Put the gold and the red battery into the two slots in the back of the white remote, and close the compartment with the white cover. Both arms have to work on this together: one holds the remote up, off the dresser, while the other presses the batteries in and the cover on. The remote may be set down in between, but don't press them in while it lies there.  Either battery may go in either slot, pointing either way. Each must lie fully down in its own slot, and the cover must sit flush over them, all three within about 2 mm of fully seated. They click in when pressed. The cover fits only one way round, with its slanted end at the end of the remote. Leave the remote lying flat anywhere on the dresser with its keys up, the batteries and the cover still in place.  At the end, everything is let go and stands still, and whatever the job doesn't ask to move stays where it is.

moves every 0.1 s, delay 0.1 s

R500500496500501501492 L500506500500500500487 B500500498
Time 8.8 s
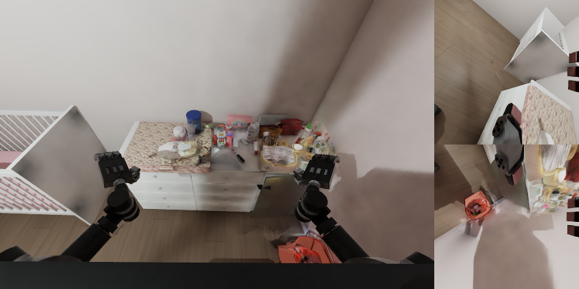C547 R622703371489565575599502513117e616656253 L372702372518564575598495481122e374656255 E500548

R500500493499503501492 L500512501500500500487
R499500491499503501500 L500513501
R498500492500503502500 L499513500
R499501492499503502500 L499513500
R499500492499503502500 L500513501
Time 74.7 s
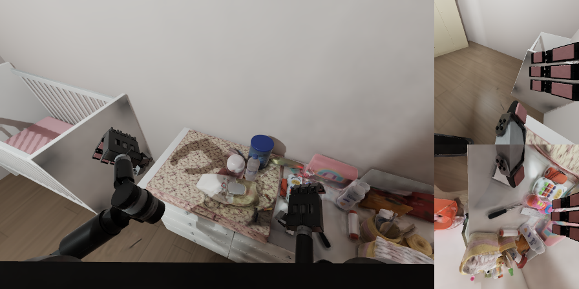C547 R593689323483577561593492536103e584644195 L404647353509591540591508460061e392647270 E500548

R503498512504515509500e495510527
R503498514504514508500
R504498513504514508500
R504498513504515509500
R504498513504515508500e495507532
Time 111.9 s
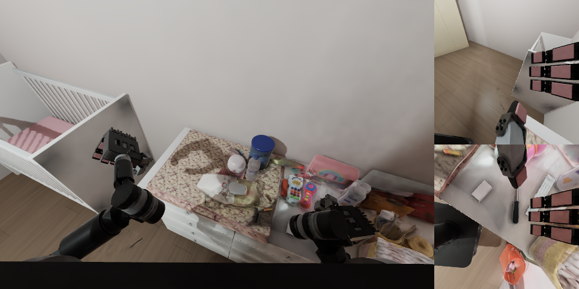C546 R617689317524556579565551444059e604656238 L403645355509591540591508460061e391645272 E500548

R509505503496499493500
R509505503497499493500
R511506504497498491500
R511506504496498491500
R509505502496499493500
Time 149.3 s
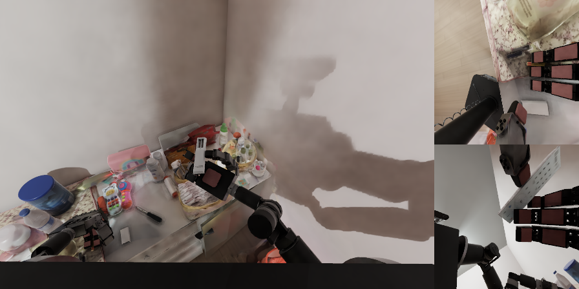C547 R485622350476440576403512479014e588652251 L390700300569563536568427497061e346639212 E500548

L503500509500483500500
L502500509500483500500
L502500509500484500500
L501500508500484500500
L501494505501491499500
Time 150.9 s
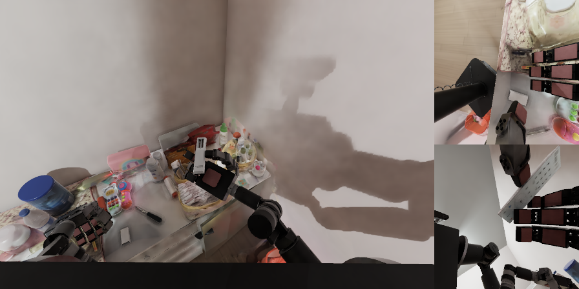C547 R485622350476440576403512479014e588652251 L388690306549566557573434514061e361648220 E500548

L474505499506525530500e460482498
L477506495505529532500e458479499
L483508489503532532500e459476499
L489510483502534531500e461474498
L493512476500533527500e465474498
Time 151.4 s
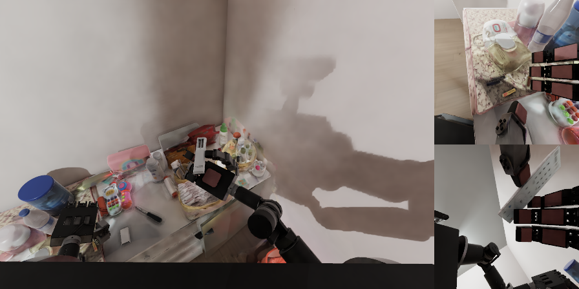C547 R485622350476440576403512479014e588652251 L376693304531585542592486462061e341638219 E500548

L496512473499529522500e470476499
L497511475498522516500e479481499
L498508483498513509500e488489499
L499503494500505503500e495496500
hold
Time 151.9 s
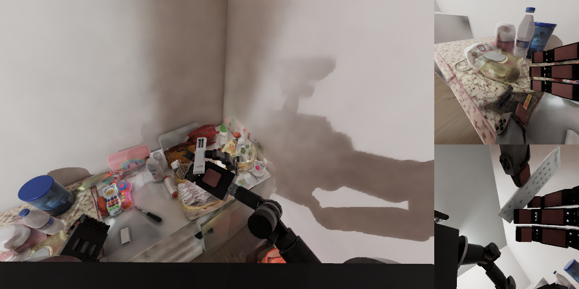C547 R485622350476440576403512479014e588652251 L375699293518594530569510428061e329628219 E500548

hold
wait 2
L500501500500500500505
L500502501500500500505
L499502502
L499502502
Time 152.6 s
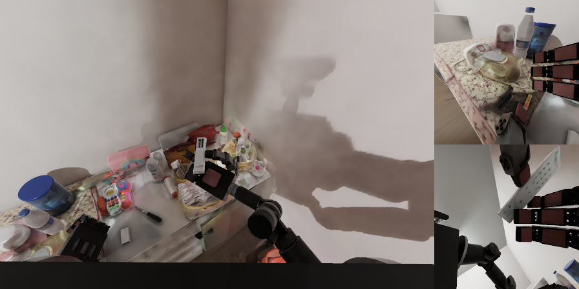C547 R485622350476440576403512479014e588652251 L375699293518594531569510428065e328627219 E500548

L500502501
L500502501
L500502502
L500502502
L500502502
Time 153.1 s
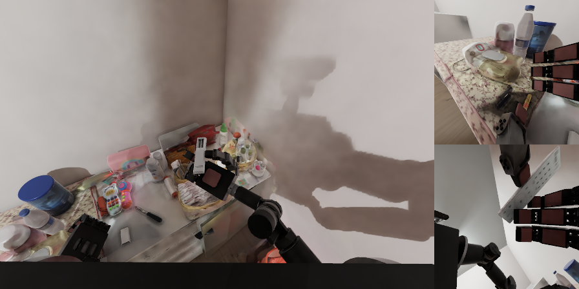C547 R485622350476440576403512479014e588652251 L375700294518594531569510428065e329628219 E500548

L500502501
L500502501
L499502502499501500500
L499502502
L499502502
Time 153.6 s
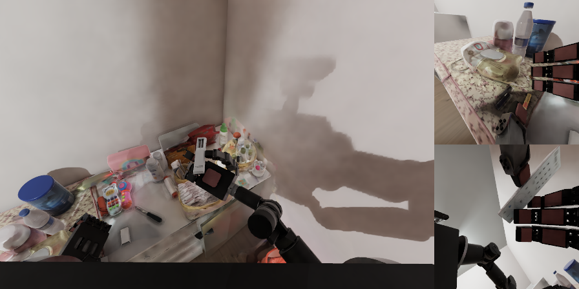C547 R485622350476440576403512479014e588652251 L374701294518594530568510427065e328628220 E500548

L500502501
L500502501
L500502502
hold
L500502500
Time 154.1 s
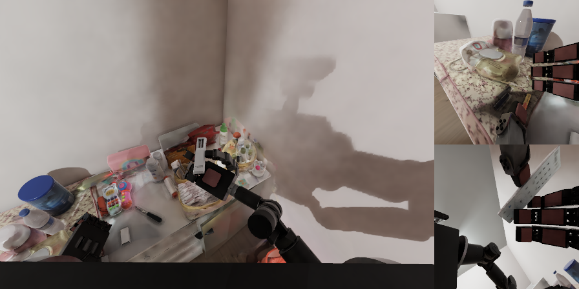C547 R485622350476440576403512479014e588652251 L374702295518594530568510427065e328628221 E500548

L500503500
L500502501
L500502500
L500503500
L500503500
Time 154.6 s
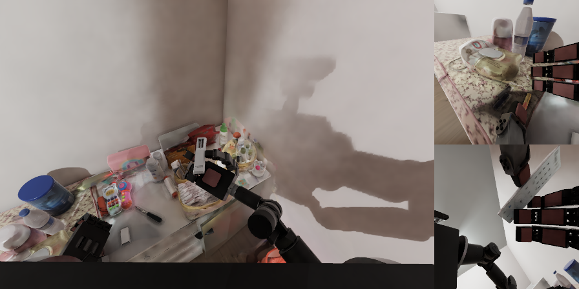C547 R485622350476440576403512479014e588652251 L374703295518594530568510427065e329628221 E500548

L500502500
hold
L500502500
L500503500
L501503500
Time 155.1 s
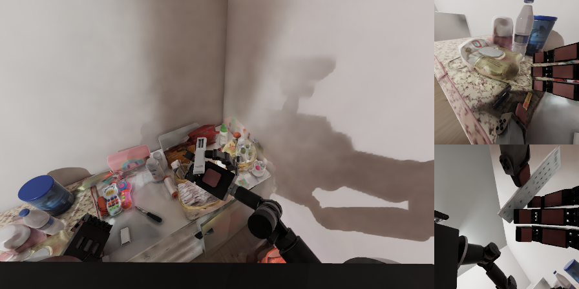C547 R485622350476440576403512479014e588652251 L374704295518594530568510427065e329628221 E500548

L501502500
L500502500
L500503500
L500503501
L500502501
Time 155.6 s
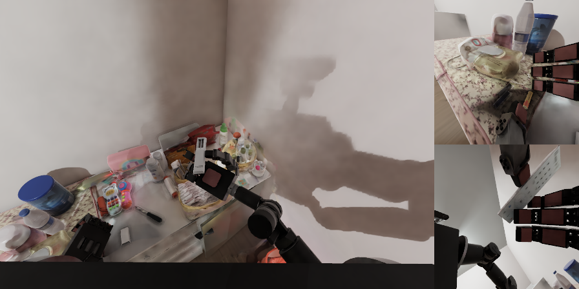C547 R485622350476440576403512479014e588652251 L374705295518594530568510427065e329629221 E500548

L500502500
L500503499
L500500500
L500500500
hold
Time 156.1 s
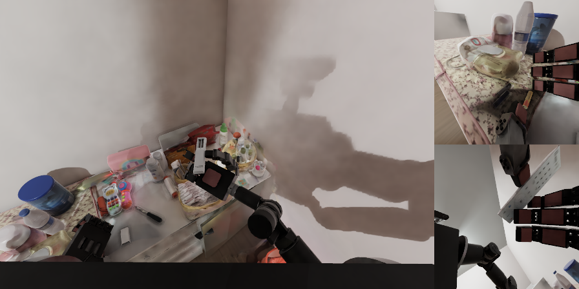C547 R485622350476440576403512479014e588652251 L374705296518594530568510427065e330629221 E500548

L500500500
hold
L500501501500500500493
L500501502500501500493
L500501502
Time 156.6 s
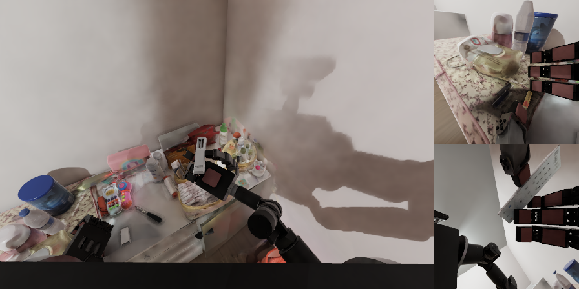C547 R485622350476440576403512479014e588652251 L374706296518594529568510427057e330629221 E500548

L500502502
L501502502
L501502502
L500502502
L500501502501501500500
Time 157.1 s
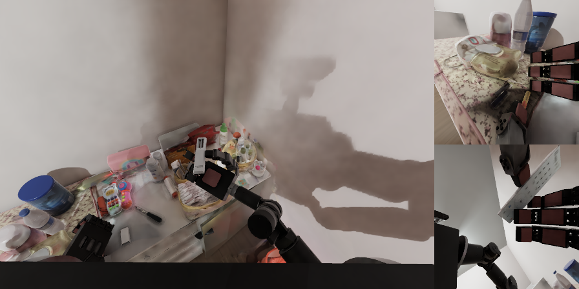C547 R485622350476440576403512479014e588652251 L374706297518594530567510427058e330629222 E500548

hold
L501502500
L501503500
L500503500
L500502500
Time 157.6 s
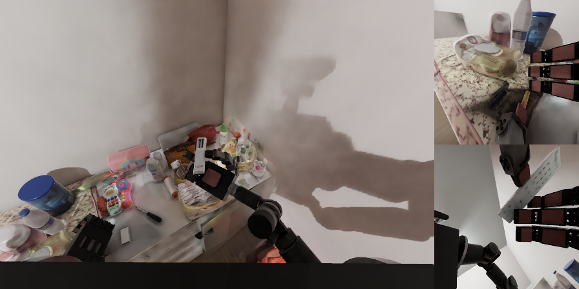C547 R485622350476440576403512479014e588652251 L374707297518594530567511426057e330629222 E500548

L501502500500500500481
L501502500500500500481
hold
hold
hold
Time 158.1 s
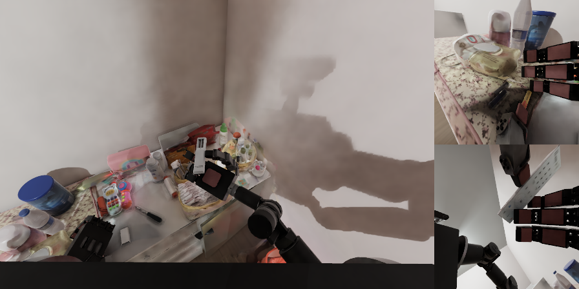C547 R485622350476440576403512479014e588652251 L374708297518594530567511426038e330630222 E500548

hold
L500496500
L500492500
L500485500
L500478500
L500464500
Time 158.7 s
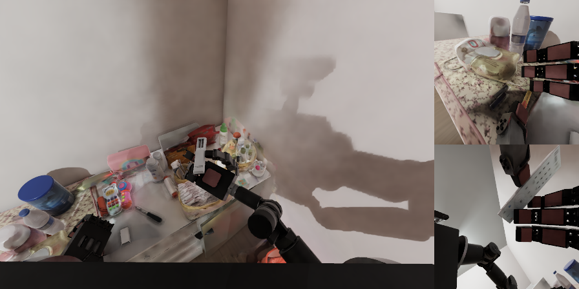C547 R485622350476440576403512479014e588652251 L374702297518594530567511426038e328628222 E500548

L500453500
L500473500
L500496500
hold
hold
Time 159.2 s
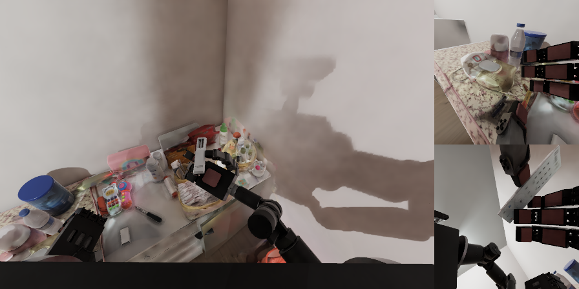C547 R485622350476440576403512479014e588652252 L374689297518594530567511426038e325624220 E500548

R500501500500500504500
R500501500501500508500
R500501500502500509500
R499501500501500509500
R499502500500500505500
hold
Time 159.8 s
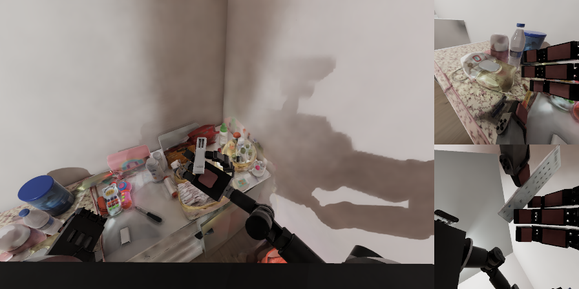C547 R485622350486436575402498480014e592652257 L374689297518594530567511426038e325624220 E500548

hold
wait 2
L501500503e501501502
L503499511500498499500e504506507
L507498522500497499500e510513513
L513496533500497499500e515518520
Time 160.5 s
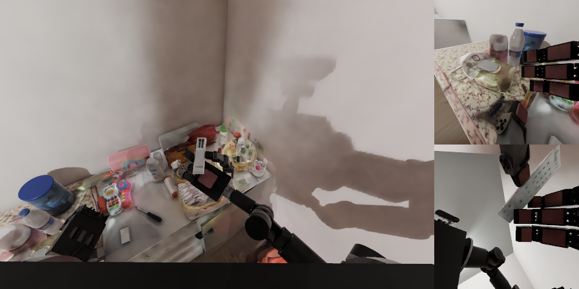C547 R485622350486436575402497480014e593652258 L375689301518594530568510427038e327626223 E500548

L519493541500496497500e520522529
L525489548500497496500e524523537
L533483555499498496500e528522545
L542476559499500495500e533520552
L550469560499504494500e535514557
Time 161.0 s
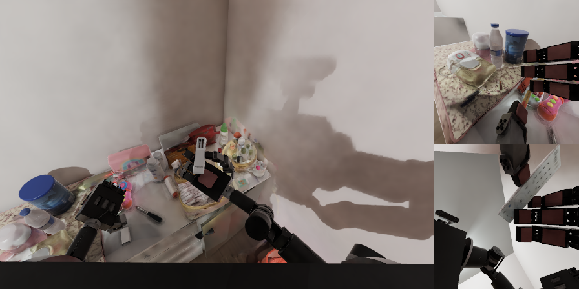C547 R485622350486436575402497480014e593652258 L388683326521593529572505431038e339637242 E500548

L558461559499507494500e538507562
L565451556499509494500e542500566
L570443551500513495500e544491567
L573436543501516497500e543483565
L574432533502518499500e544476562
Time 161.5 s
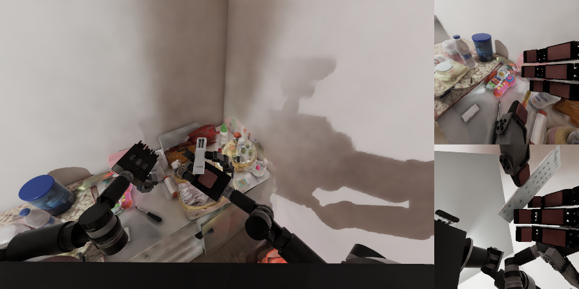C547 R485622350486436575402497480014e593652258 L422659355533592521558497418038e361637276 E500548

L574430523503519500500e542470556
L570431514504520501500e541465550
L565434505505520502500e537464541
L556441497505518504500e534465534
L548450493504516504500e529467527
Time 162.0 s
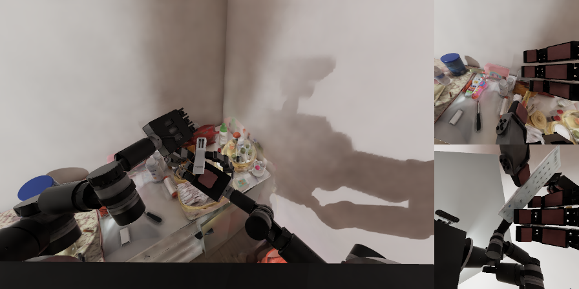C547 R485622350486436575402497480014e593652258 L459623364536593513524504403038e382621303 E500548

L538460492504513503500e523473519
L527471492504510503500e516480513
L515484495502505502500e509488507
L505494498e504496502
hold
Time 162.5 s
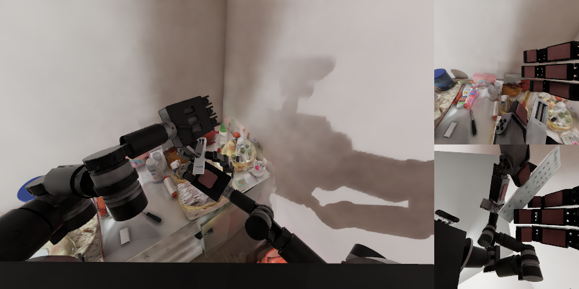C547 R485622350486436575402497480014e593652258 L475607360533594511505510401038e392609311 E500548

hold
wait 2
L504503501
L507505503501500500500
L507505503
L507505502
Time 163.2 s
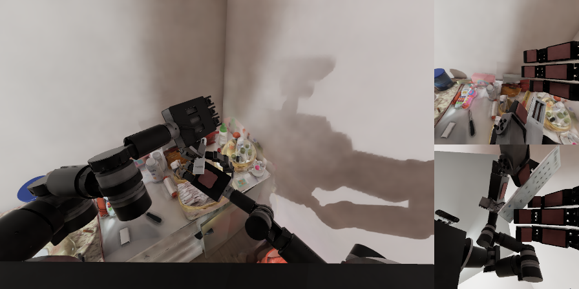C547 R485622350486436575402497480014e593652258 L477608361533594512505511401038e394610311 E500548

L507504502501500500500
L506503502
L505503501
L504503501501500499500
L504503501
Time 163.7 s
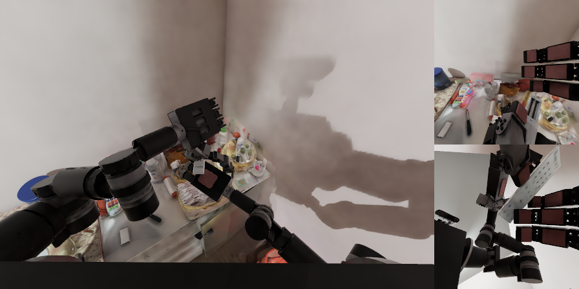C547 R485622350486436575402497480014e593652258 L480610362533593514505513401038e395610311 E500548

L503503501
L503502501
L503502501
L503502501
L502502501501499500500
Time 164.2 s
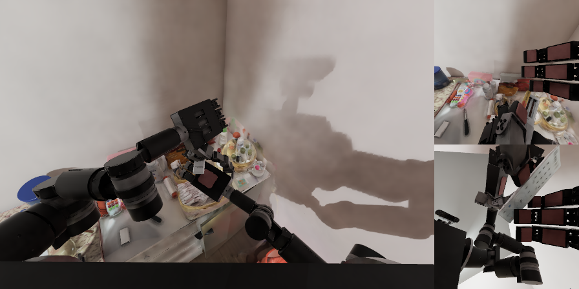C547 R485622350486436575402497480014e593652258 L481611363534593514505513401038e396611310 E500548

L502502501
L502502500
L502502500
L502502501
L502501501
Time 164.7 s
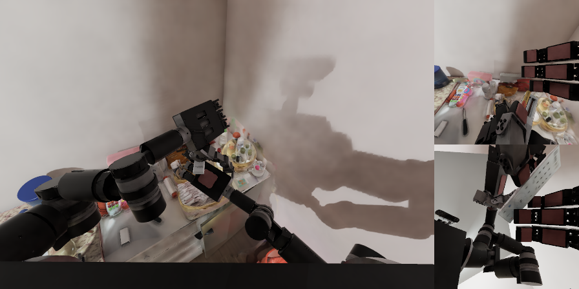C547 R485622350486436575402497480014e593652258 L483612363534593515506514401038e397612309 E500548

L502501500
L502501500
L502501501
L502502501
L502502500501500500500
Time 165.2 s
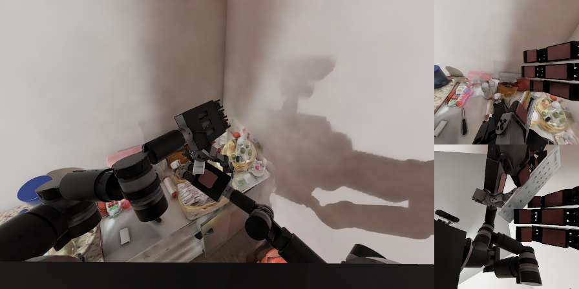C547 R485622350486436575402497480014e593652258 L484612363534593515506514401038e398612309 E500548

L502501500e497496503
Le497495504
hold
hold
hold
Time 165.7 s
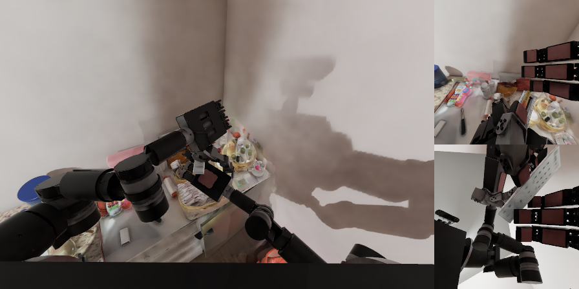C547 R485622350486436575402497480014e593652258 L484612363534593516506515401038e397611310 E500548

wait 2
L500501500
L500502500
L500503500500501500500
L500503500
L500503500
L500502501
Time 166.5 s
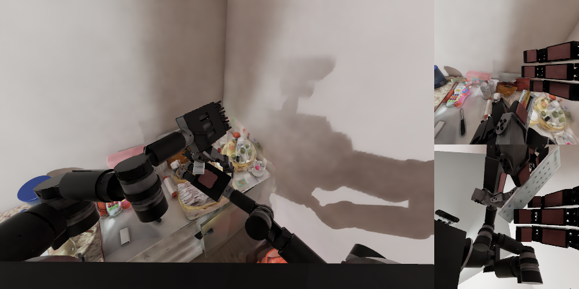C547 R485622350486436575402497480014e593652258 L485613363534593516505515401038e397611310 E500548

L500502502
L500502501
L500502501
L501503502
L500503501
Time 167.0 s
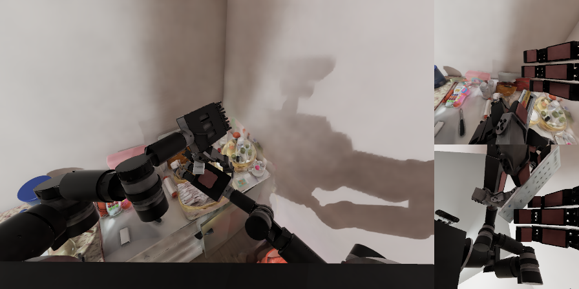C547 R485622350486436575402497480014e593652258 L485614364534593516505515401038e396612310 E500548

L500502501
L500500500
L500500500
L501500501
L501499500
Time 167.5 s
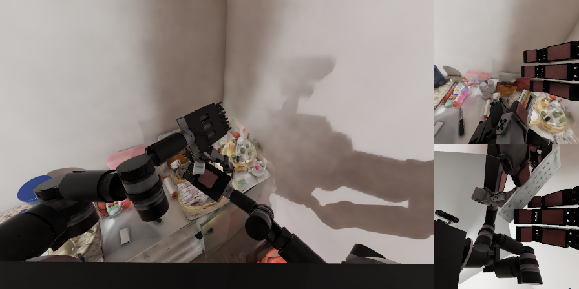C547 R485622350486436575402498480014e593652258 L485615364534593516505515401038e396612309 E500548

hold
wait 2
L499500499
L498500498
L498500499
hold
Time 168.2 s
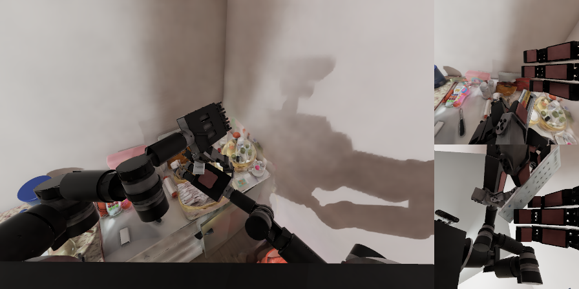C547 R485622350486436575402498480014e593652258 L485614364534593516505515401038e396612310 E500548

hold
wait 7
L500501500500500500529
L500501500500500500529
L500500500500500500507
hold
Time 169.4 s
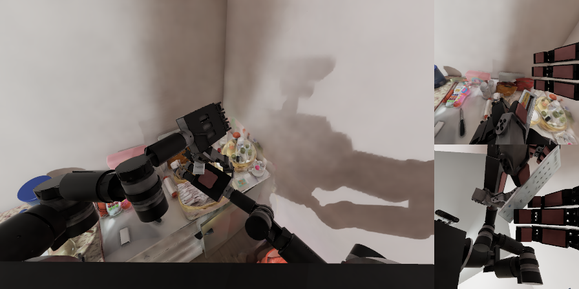C547 R485622350486436575402498480014e593652258 L484614364534593516505515401067e396612309 E500548

hold
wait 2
L494490492500500500494
L487480485500500500494
L492487491
L499497498
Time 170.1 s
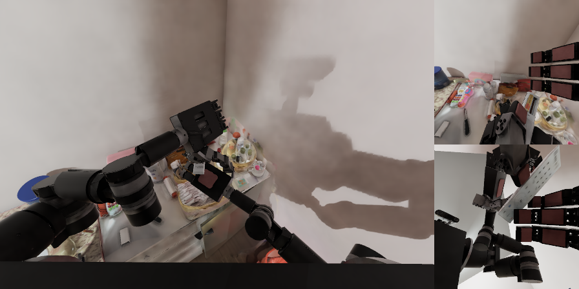C547 R485622350486436575402498480014e593652258 L482610360534593516505515401060e396611310 E500548

hold
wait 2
L500501499500500498500
L500501499499500497500
L500502499499500497500
L500501498500501496500
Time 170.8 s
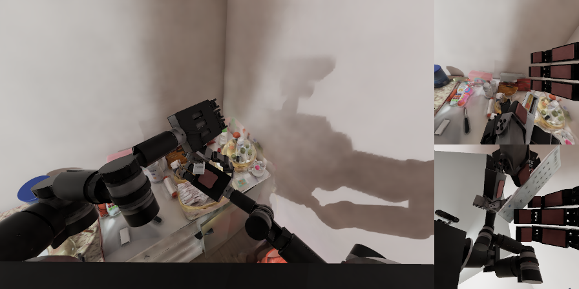C547 R485622350486436575402498480014e593652258 L481610360536592515506514401060e395611310 E500548

L500502498499501496500
L500502498499500497500
L500501498500500497500
L500501498499500496500
L500502498499500496500
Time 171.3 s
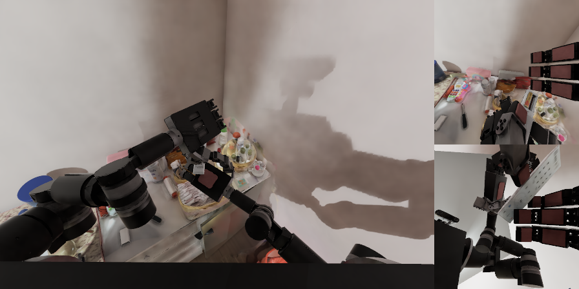C547 R485622350486436575402498480014e593652258 L481610359542590514506512401060e393614308 E500548

L500502498500501496500
L500501498
L499501498499500498500
L500501498499500496500e500510493
L500502498499500496500e499512491
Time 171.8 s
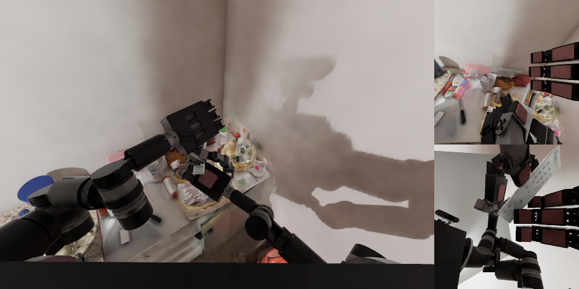C547 R485622350486436575402498480014e593652258 L481611358547587512505511401060e391617306 E500548

L500502498499500496500
L500501498499500496500
L500502498499500497500
L500502498500501496500
L500501498500501496500
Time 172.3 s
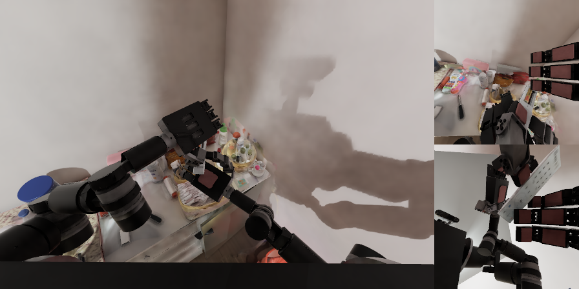C547 R485622350486436575402498480014e593652258 L482612357553584511506509401060e390621303 E500548

L500502498499500497500
L500501498499500496500
L500501498
L500502498500500498500
L500502498499500497500
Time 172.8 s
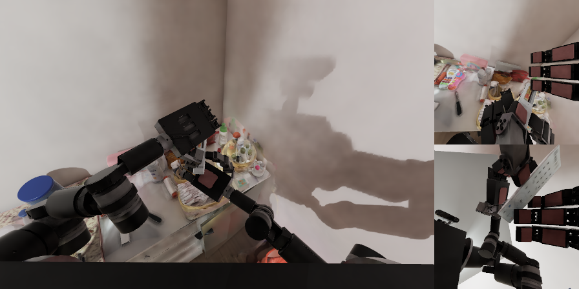C547 R485622350486436575402498480014e593652258 L482612356557581510506508400060e388624300 E500548

L499502499
L500502499500500497500e500510491
L500502498500501497500e500512489
L500503498499501497500
L500502498499500497500
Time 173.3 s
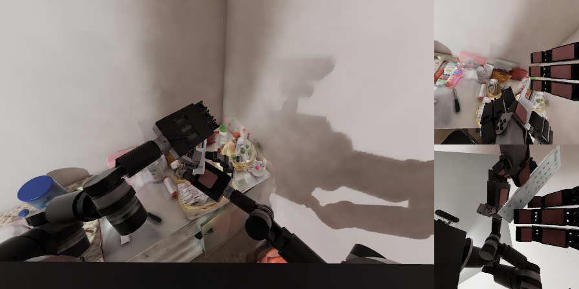C547 R485622350486436575402498480014e593652258 L482613355561579508505507400060e388628297 E500548

L500502498499500497500
L500500500500500500500
L500500500500500500500
hold
hold
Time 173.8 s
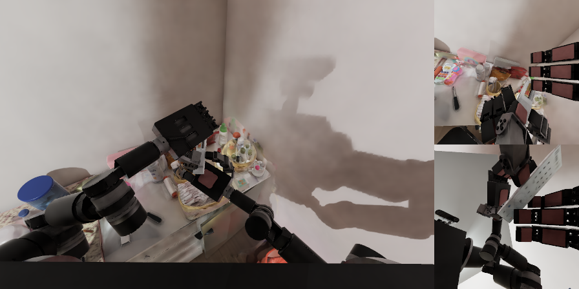C547 R485622350486436575402498480014e593652258 L482614355563577507505506400060e387629296 E500548

L500501500
hold
L500502500
L500502500
L500502500
